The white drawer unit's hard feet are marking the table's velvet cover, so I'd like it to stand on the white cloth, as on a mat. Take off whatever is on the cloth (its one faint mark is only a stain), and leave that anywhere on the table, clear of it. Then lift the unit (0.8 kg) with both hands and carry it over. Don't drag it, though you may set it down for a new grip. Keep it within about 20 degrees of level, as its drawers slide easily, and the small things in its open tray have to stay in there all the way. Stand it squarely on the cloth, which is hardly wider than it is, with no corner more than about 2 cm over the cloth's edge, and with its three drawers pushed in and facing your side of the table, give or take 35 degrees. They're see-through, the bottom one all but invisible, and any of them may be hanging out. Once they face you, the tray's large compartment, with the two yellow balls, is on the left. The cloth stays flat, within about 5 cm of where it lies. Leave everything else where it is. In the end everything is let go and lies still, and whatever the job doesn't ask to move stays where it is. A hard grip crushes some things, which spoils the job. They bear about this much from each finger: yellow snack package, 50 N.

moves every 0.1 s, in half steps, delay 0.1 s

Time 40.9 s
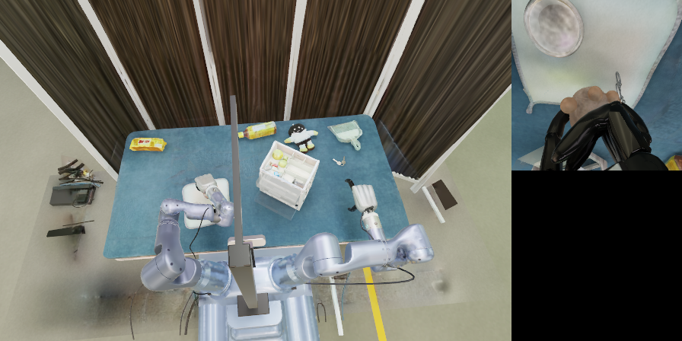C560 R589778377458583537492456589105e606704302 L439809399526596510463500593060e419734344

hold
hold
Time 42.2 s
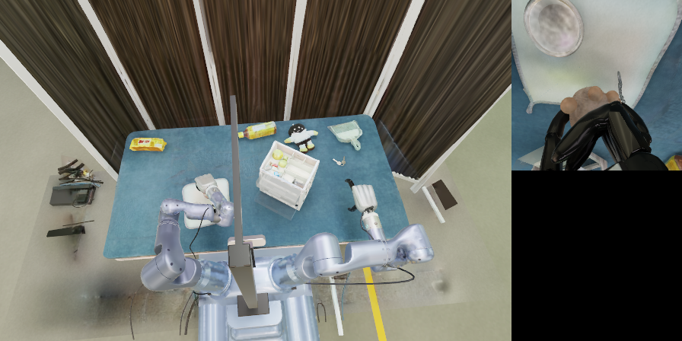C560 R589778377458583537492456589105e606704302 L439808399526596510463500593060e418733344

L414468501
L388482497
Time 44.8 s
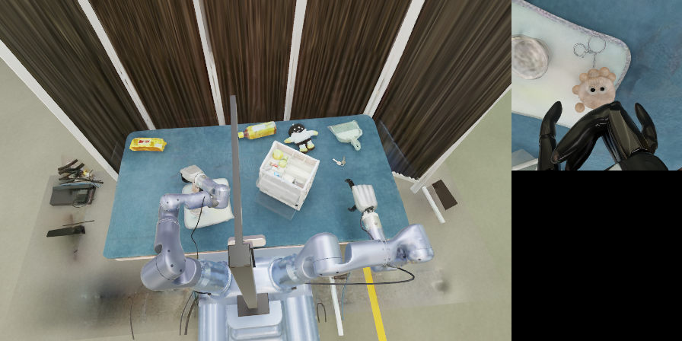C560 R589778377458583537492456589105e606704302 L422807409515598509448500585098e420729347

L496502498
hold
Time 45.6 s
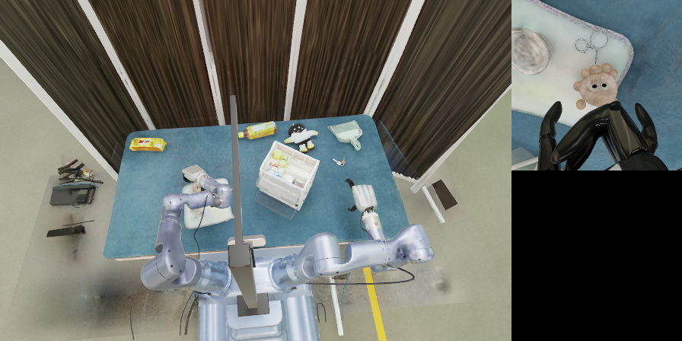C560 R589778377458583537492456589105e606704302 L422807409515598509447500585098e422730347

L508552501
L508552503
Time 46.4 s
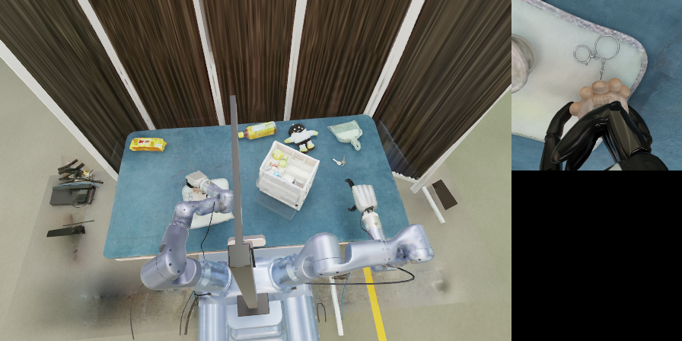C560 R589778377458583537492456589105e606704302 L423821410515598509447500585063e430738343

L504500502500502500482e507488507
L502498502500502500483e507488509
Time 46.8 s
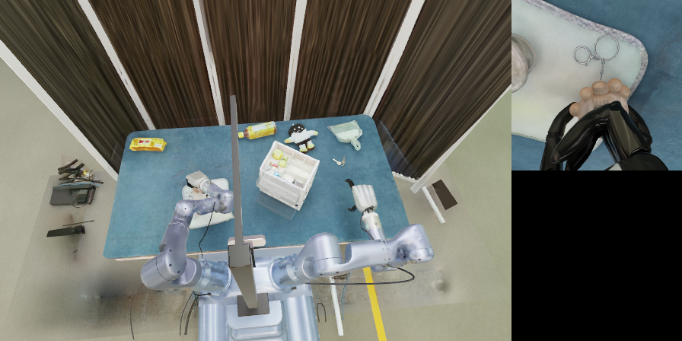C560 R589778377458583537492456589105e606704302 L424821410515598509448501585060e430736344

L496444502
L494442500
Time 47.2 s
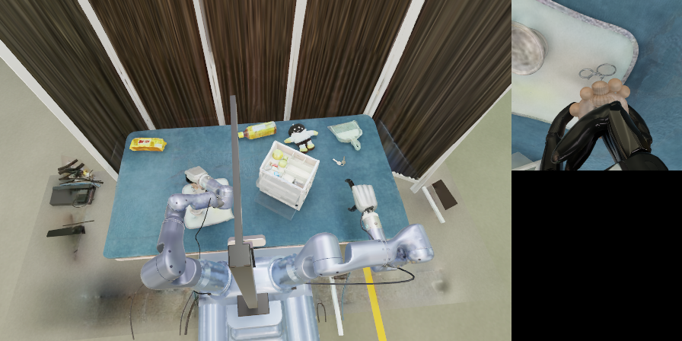C560 R589778377458583537492456589105e606704302 L424810410515598509448500585060e425730347

L496502496
L496502496
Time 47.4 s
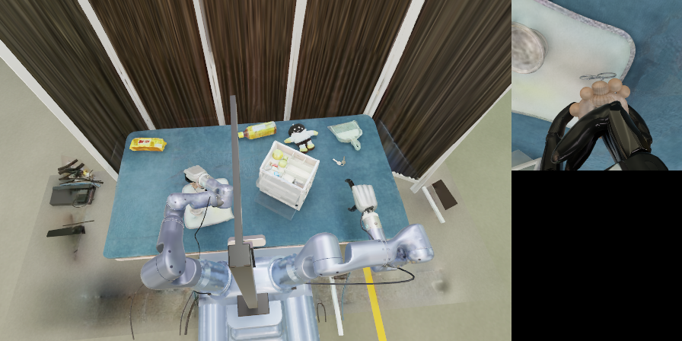C560 R589778377458583537492456589105e606704302 L424809410515598509448500585060e425729348

L498502496
L496504496
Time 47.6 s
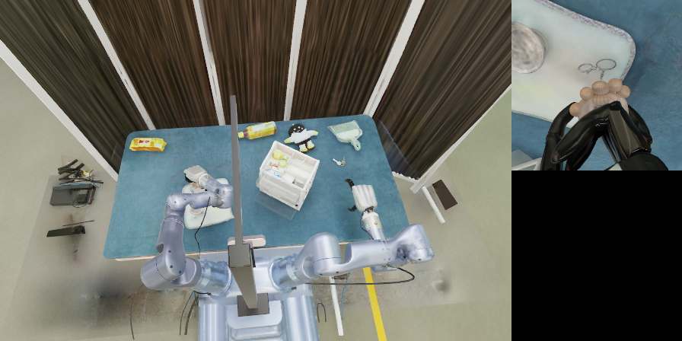C560 R589778377458583537492456589105e606704302 L424810410515598509448500585060e425729348

hold
hold
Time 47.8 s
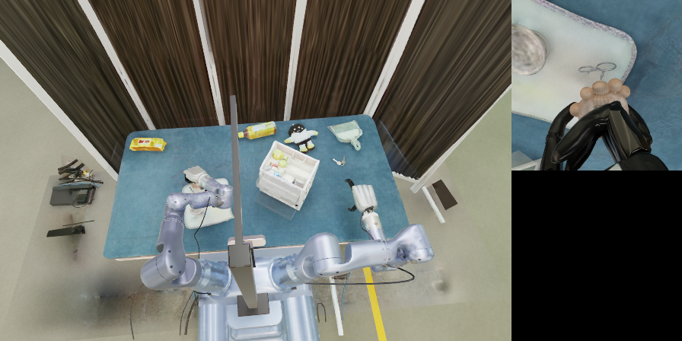C560 R589778377458583537492456589105e606704302 L423810410515598509447500585060e425729348

hold
hold
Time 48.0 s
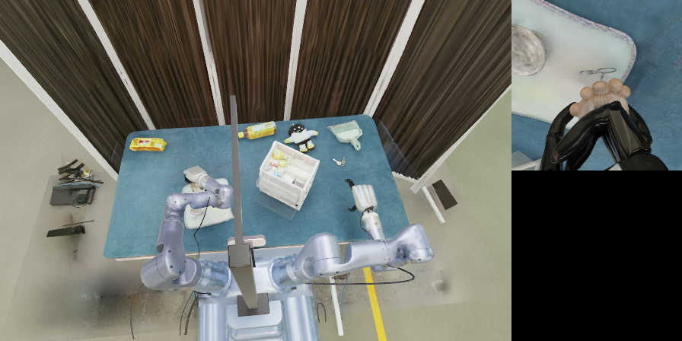C560 R589778377458583537492456589105e606704302 L423810410515599509447500585060e425729348

hold
hold
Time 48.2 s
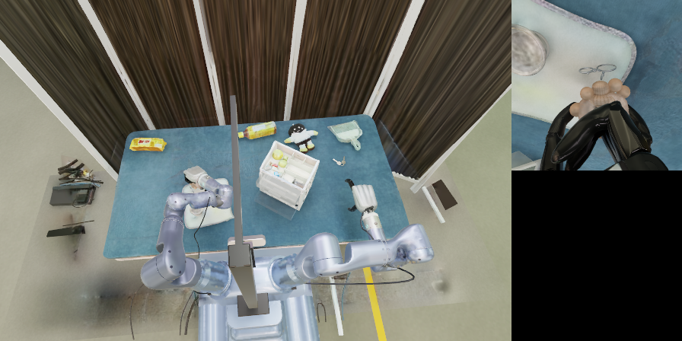C560 R589778377458583537492456589105e606704302 L423810410515599509447500585060e425729348

hold
hold
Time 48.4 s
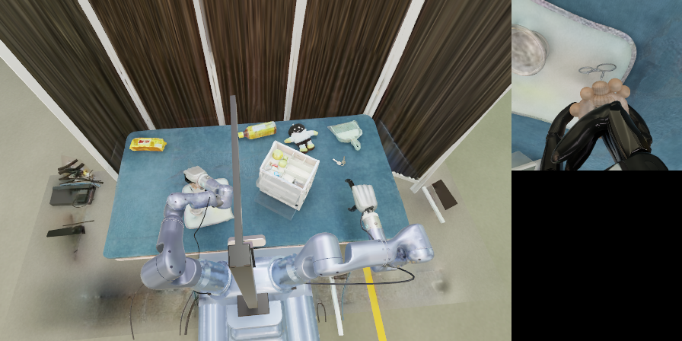C560 R589778377458583537492456589105e606704302 L423810410515599509447500585060e425729348

hold
hold
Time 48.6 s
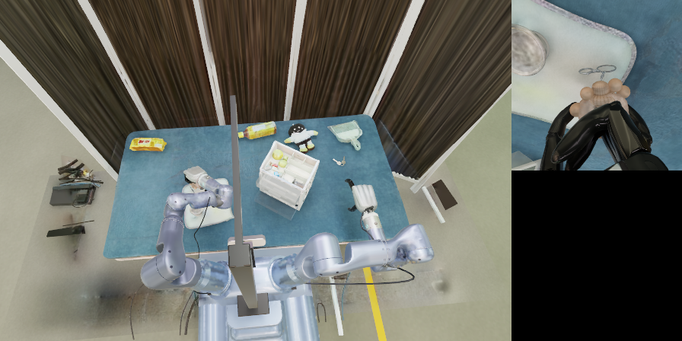C560 R589778377458583537492456589105e606704302 L423810410515598509447500585060e424729348

hold
L476490498
L450480496
L412474493
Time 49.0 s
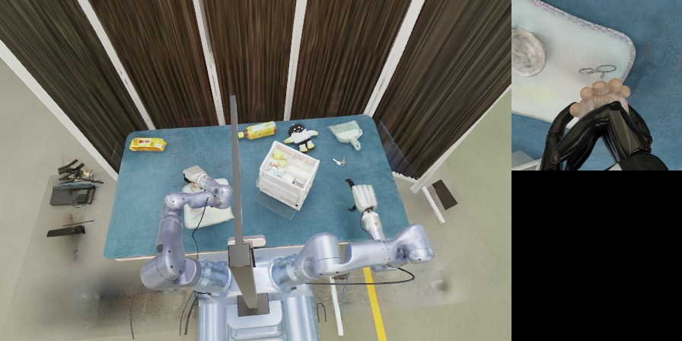C560 R589778377458583537492456589105e606704302 L421809410516598508448501586060e421728348

L394476491
L382486490
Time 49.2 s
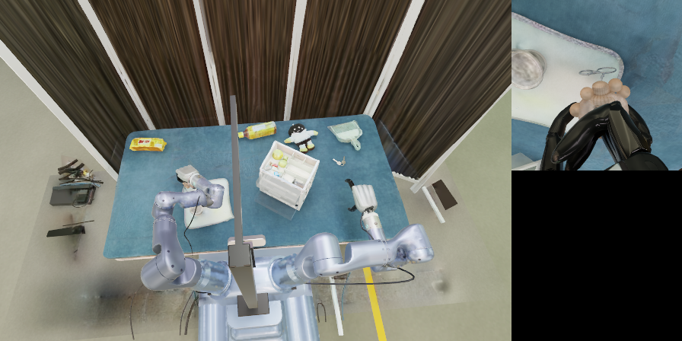C560 R589778377458583537492456589105e606704302 L412806409515598509448501585060e414725347

L382496490
L383502488
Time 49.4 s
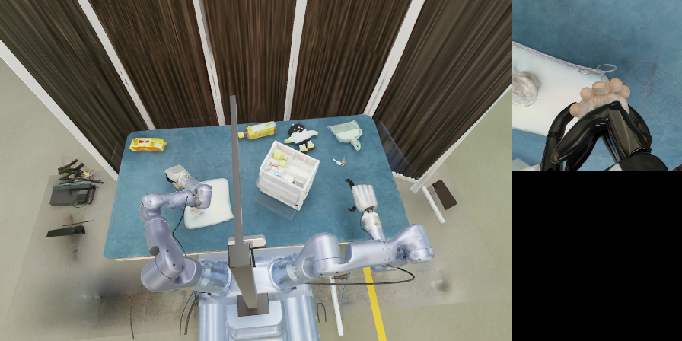C560 R589778377458583537492456589105e606704302 L400805408515598509448500585060e405722344

L385504489
L408528491
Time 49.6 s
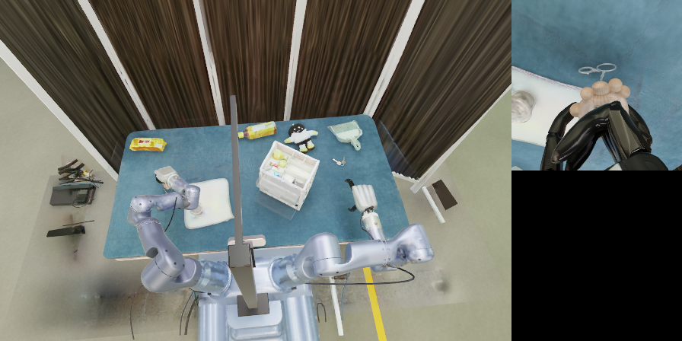C560 R589778377458583537492456589105e606704302 L389805407515598509448500585060e398720341

L430552492
L461568491
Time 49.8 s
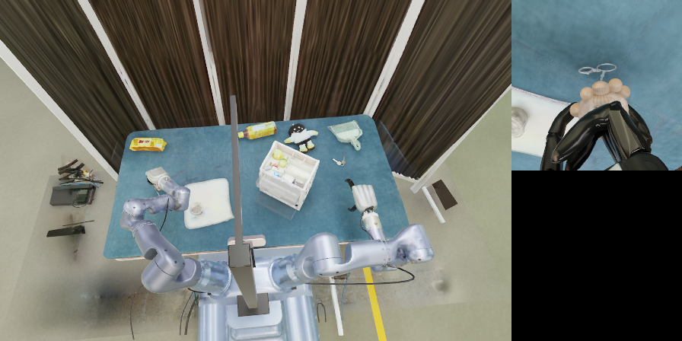C560 R589778377458583537492456589105e606704302 L380808407515598510447500585060e394721338

L477570492
L492554495
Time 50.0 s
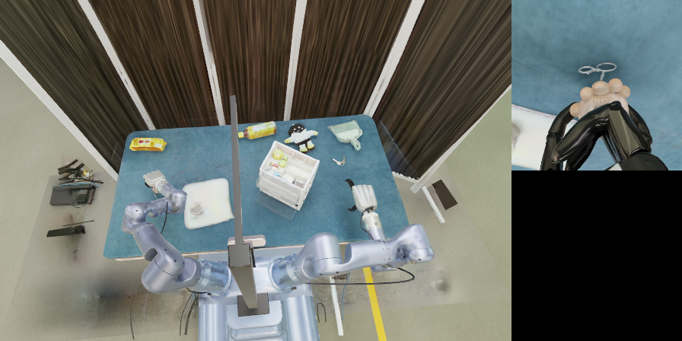C560 R589778377458583537492456589105e606704302 L376815407514598510447499585059e394725336

L501540492498500500485
L502522494500500498540
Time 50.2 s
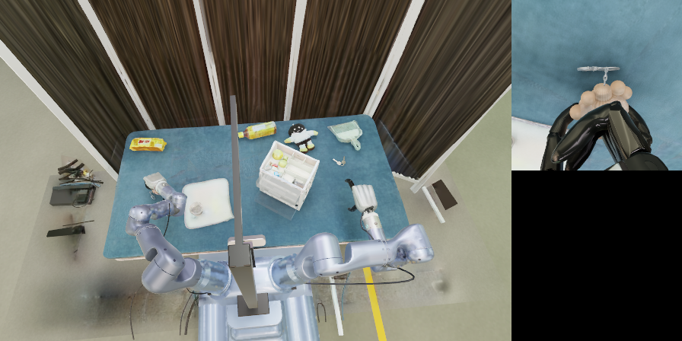C560 R589778377458583537492456589105e606704302 L375819407514599509447499585055e396728336

L502512494498500498540
L500506496498500500535
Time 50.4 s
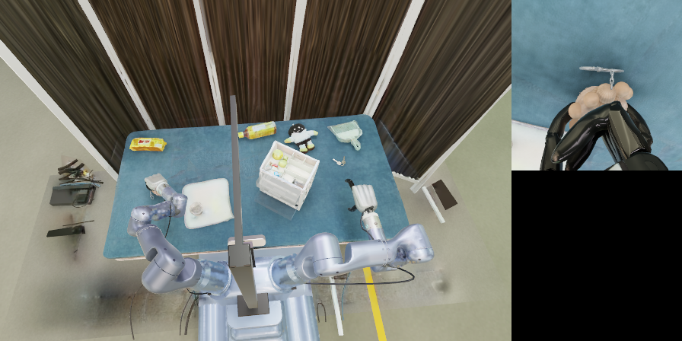C560 R589778377458583537492456589105e606704302 L375821406515598509447500585071e397730336

L500502498500500500521
L502502498500500500510
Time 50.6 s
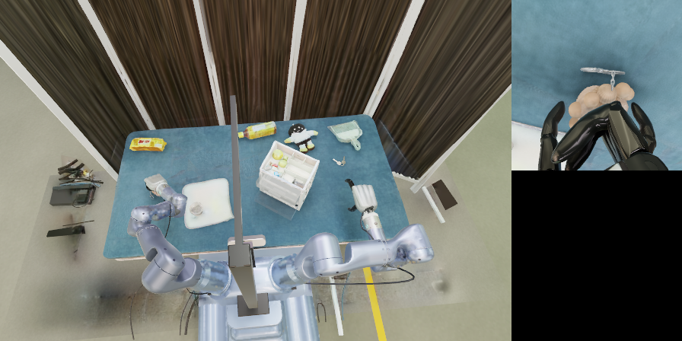C560 R589778377458583537492456589105e606704302 L375821406515598509447500585093e397730336

hold
hold
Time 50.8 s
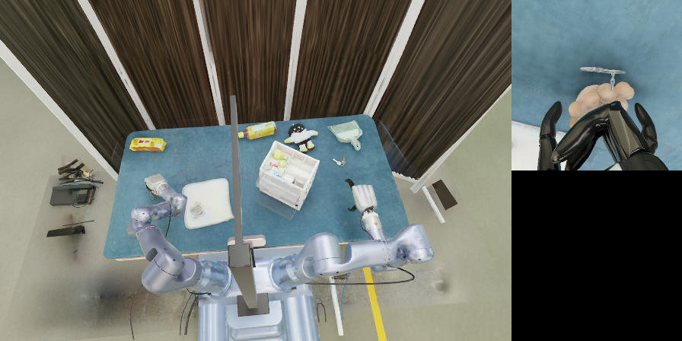C560 R589778377458583537492456589105e606704302 L375821406515598509447500585097e397730336

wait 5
L496476498
L494450498
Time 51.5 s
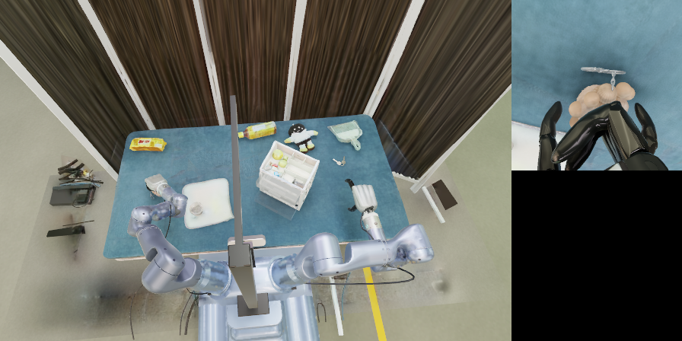C560 R589778377458583537492456589105e606704302 L376821406515598509448501585097e396729336

L505424490502510502500
L524414480502520500500
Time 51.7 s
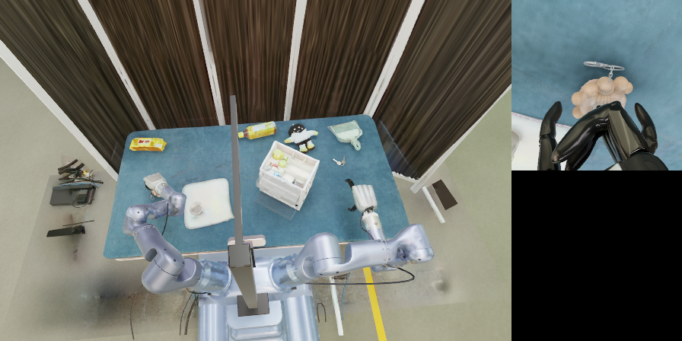C560 R589778377458583537492456589105e606704302 L376815405515598508449501586098e393724335

L553446466502536500500
L572478458502548502500
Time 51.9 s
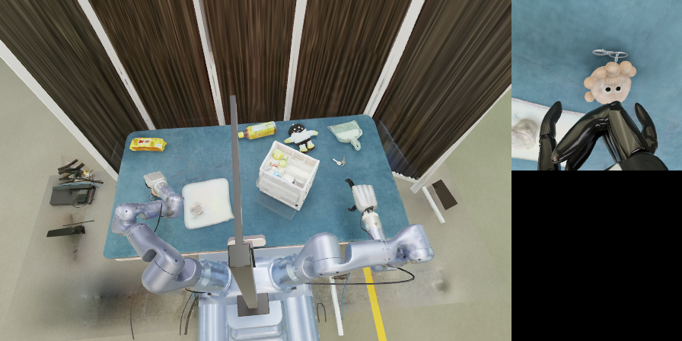C560 R589778377458583537492456589105e606704302 L380808402516598508457500590098e388718333

L587502447498554500500
L584500449500552500500
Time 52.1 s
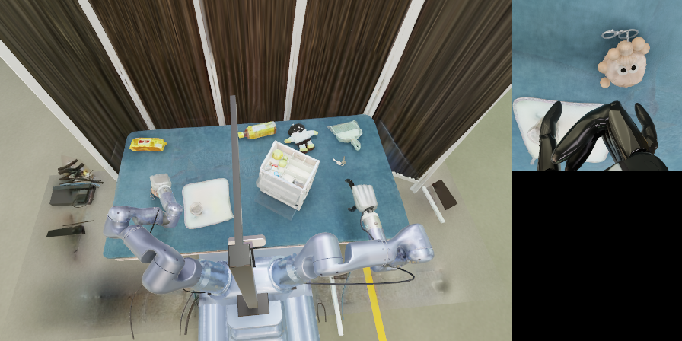C560 R589778377458583537492456589105e606704302 L389807398517598504475500597098e384716330

L584500451500552500500
L586500449500552500500
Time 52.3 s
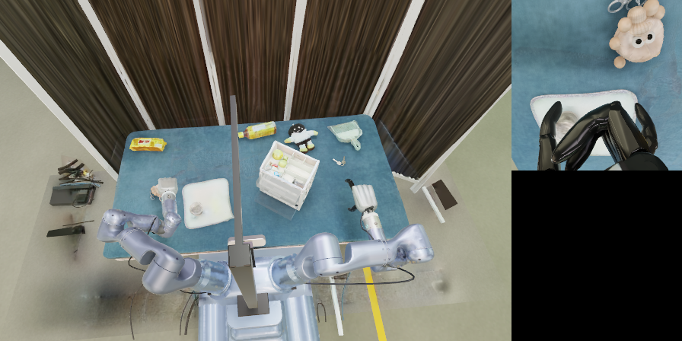C560 R589778377458583537492456589105e606704302 L398806392518598501494500600098e381715327

L584500451500552500500
L584500453500550500500
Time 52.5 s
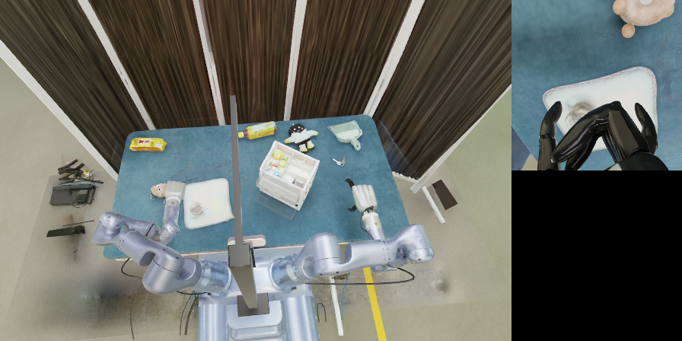C560 R589778377458583537492456589105e606704302 L407806387518598498513500599098e379714324

L567500461500540502500
L553500468498532500500
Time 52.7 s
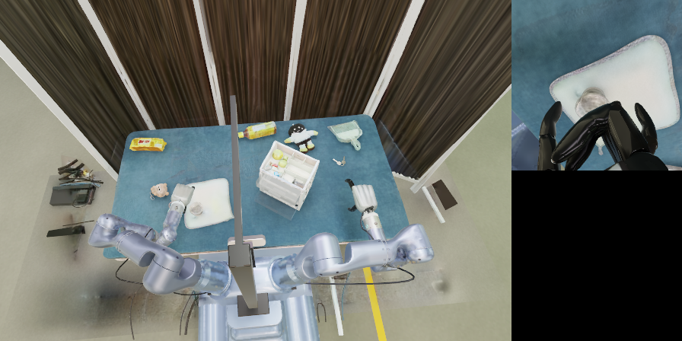C560 R589778377458583537492456589105e606704302 L415807383517598495529500596098e378714323

L525500484500518500500
L504500494
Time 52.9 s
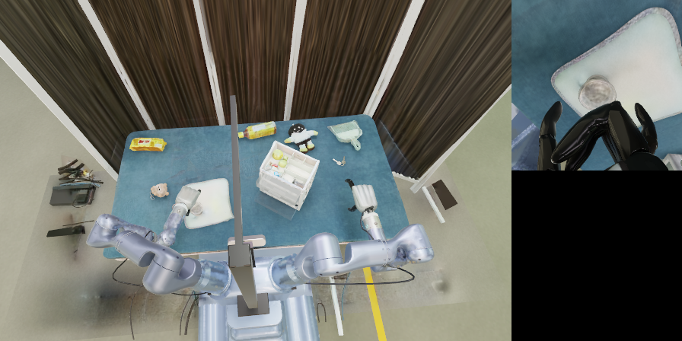C560 R589778377458583537492456589105e606704302 L420807380516598493538500592098e378713322

hold
hold
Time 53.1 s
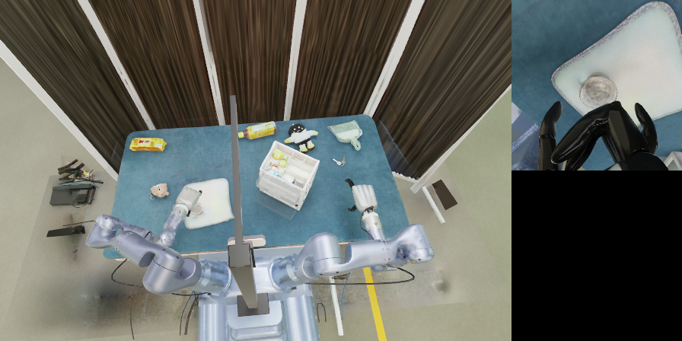C560 R589778377458583537492456589105e606704302 L420807380516598493540500592098e378713322

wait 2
L502520502
L504540500
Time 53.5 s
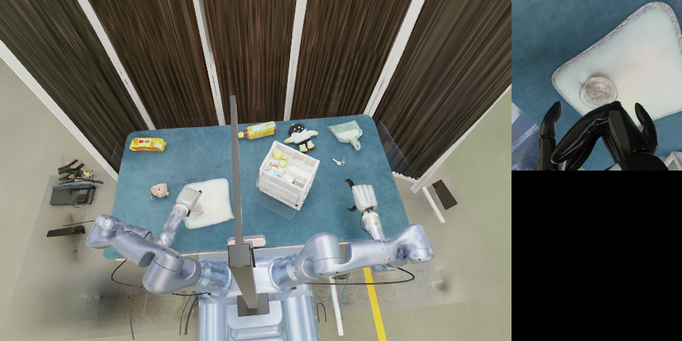C560 R589778377458583537492456589105e606704302 L420807380516599494540499592098e378714322

L508552497
L508554497
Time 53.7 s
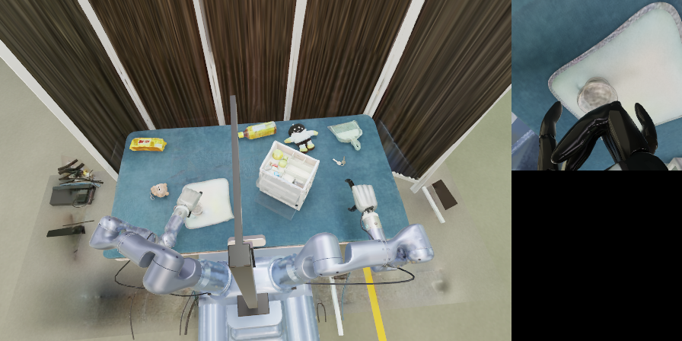C560 R589778377458583537492456589105e606704302 L420812380516599494539499592098e379718322

L508548495
L506542495
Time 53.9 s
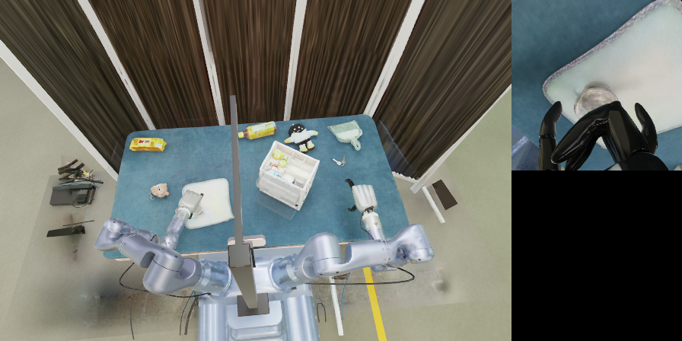C560 R589778377458583537492456589105e606704302 L421817380516599494539499592098e380722322

L506524496498500500460
L504510498498500500460
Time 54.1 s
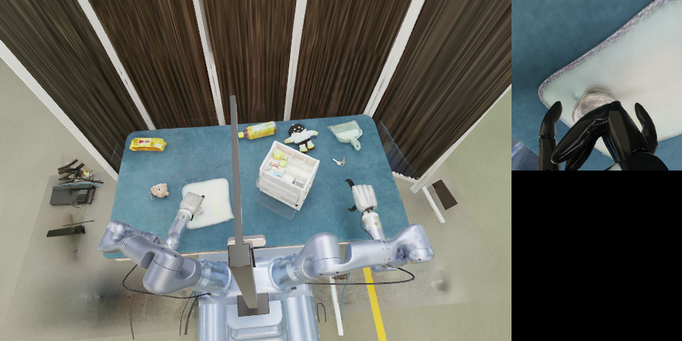C560 R589778377458583537492456589105e606704302 L421820380516599494539500592089e381725321

L502502500500500500460
L504500500500500500473
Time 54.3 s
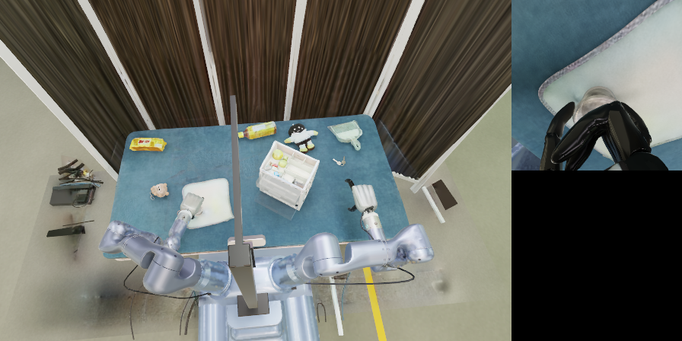C560 R589778377458583537492456589105e606704302 L421821379516598493539500592056e381726321

L504500500500500500486
L502498500500500500486
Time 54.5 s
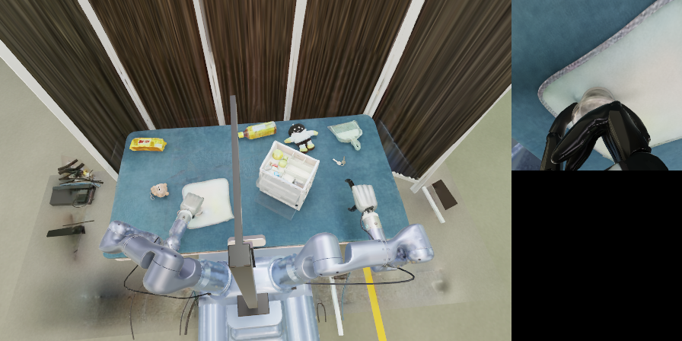C560 R589778377458583537492456589105e606704302 L421821379516599493539500592052e382726321

L502476500500502500487
L502456502
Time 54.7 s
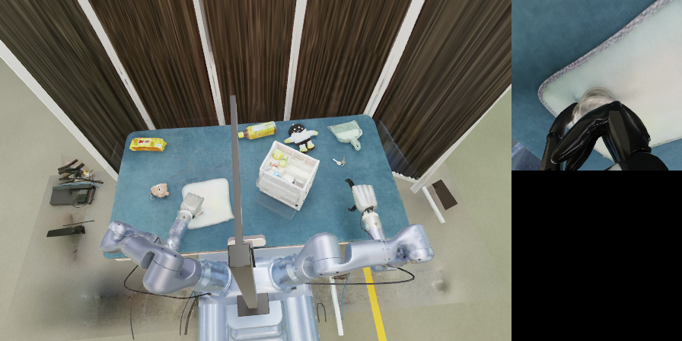C560 R589778377458583537492456589105e606704302 L421820379516598493539500592051e381725322

L500444504
L498440504
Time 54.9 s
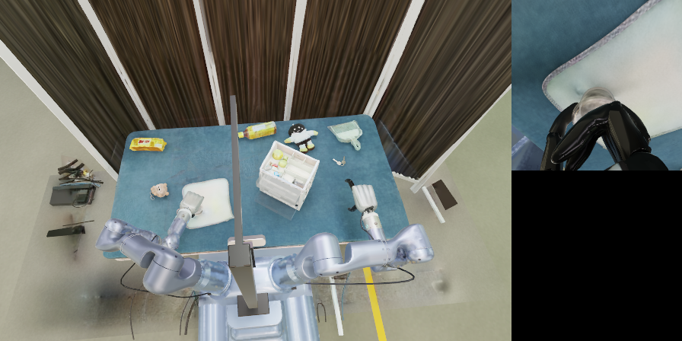C560 R589778377458583537492456589105e606704302 L422816379516598493540501592051e380721322

L498464502
L496488504
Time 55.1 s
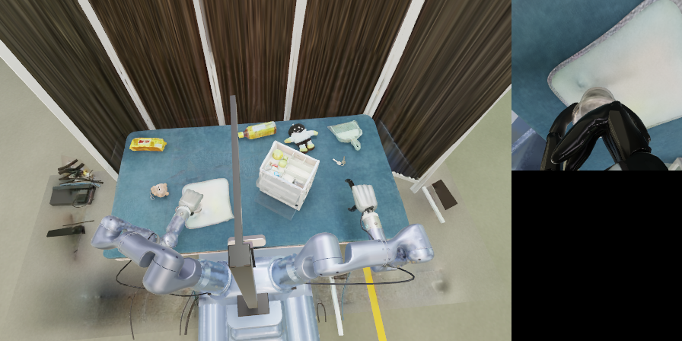C560 R589778377458583537492456589105e606704302 L422811379516598493540500592051e379717323

hold
hold
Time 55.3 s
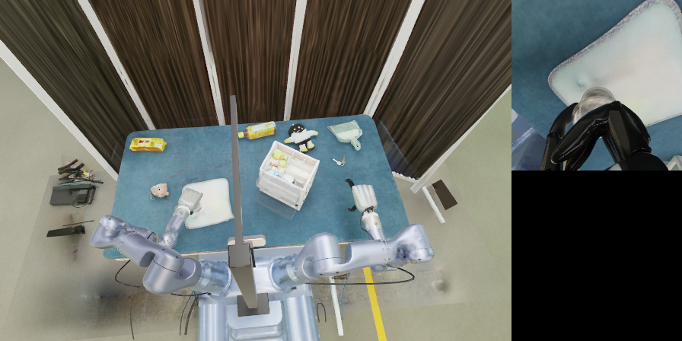C560 R589778377458583537492456589105e606704302 L422810380516598493540500592051e379716322

L474502494500498500490
L451504488500496500490
L415508483500494502490
